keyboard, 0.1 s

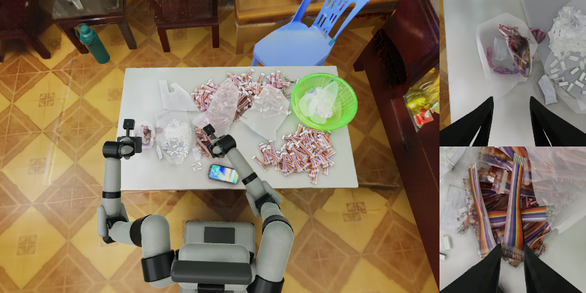R -29 1217 429, -20 94 28, 83 1 56, 24. L -388 1134 423, 2 89 45, 100 0 -5, 41. Camera 1280, -1 94 34, 100 1 0

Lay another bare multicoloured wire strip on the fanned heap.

R> f2 w1 x6
